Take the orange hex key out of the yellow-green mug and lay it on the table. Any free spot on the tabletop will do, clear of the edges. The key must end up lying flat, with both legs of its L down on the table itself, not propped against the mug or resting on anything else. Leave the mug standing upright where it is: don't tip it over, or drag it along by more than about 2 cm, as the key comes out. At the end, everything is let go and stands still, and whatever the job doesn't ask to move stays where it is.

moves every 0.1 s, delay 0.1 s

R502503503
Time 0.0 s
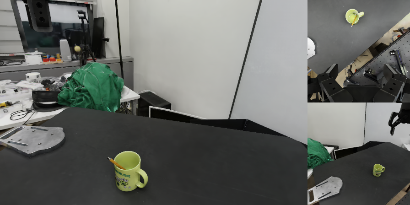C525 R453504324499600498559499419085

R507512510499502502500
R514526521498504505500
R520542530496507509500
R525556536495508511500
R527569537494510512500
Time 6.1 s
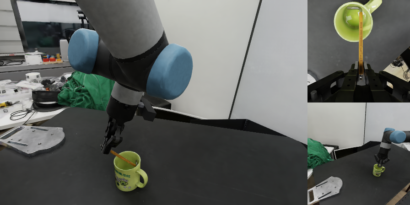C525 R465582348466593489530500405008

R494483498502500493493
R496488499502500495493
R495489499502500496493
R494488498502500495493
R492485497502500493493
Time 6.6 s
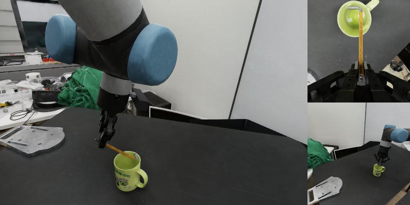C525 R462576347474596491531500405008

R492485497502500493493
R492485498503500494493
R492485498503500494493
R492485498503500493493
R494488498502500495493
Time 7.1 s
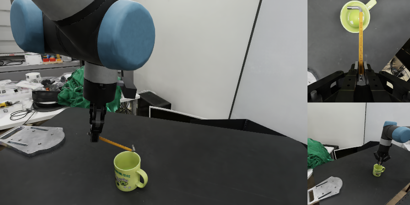C525 R459570346483598495531500405008

R497493499501500497493
R499497500
hold
hold
hold
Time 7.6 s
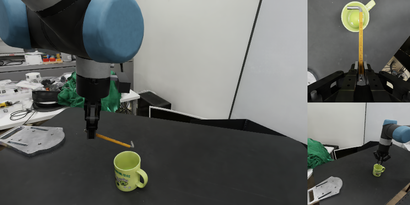C525 R458568345487599496531500405008

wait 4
R501502503500499499493
R501509513500498496493
R501520528501495493493
R499531543502493489493
R495541554504491487493
R487549561505491485493
R479556563506490484493
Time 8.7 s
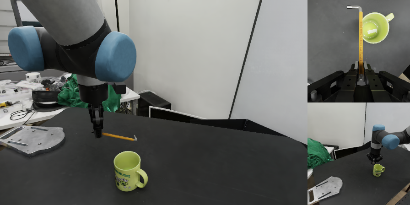C525 R457579361502600498539498408008

R470559559507491484493
R463560552509491486493
R460557543509492488493
R462551533508493490493
R468541522506496492493
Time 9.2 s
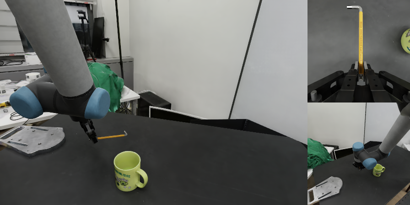C525 R442605385523596513552499414008

R479526512505498495493
R491513505502499498493
R498504501
R500502500
hold
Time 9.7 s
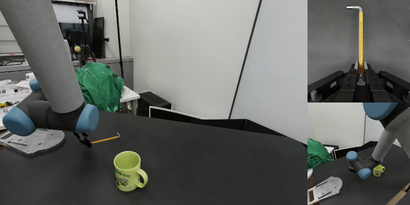C525 R435613390529594518554500416008

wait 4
R500506501
R500510501
R500513500
R500512500
R500510500
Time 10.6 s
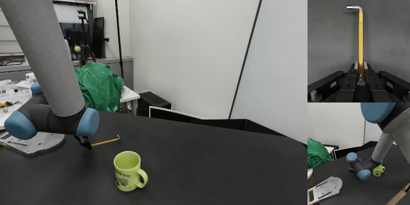C525 R435617390529594518554500416008

R501508501
R500505500
R500503501
R500501500500500500514
R500501500500500500514
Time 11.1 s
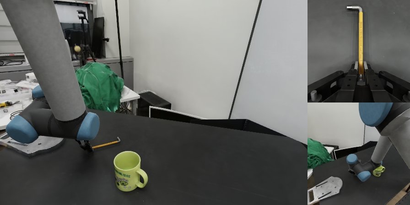C525 R435619390529594518554500416008

R500501500500500500514
hold
hold
hold
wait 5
R500494500500500500517
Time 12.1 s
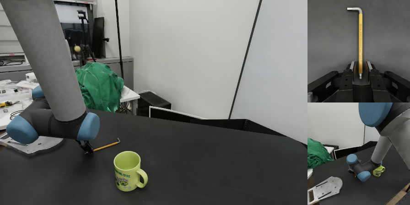C525 R435620390529594518554500416021

R500488500500500500517
R500486500500500500515
R500485500500500500540
R500484499500500500540
R500481499500500500540
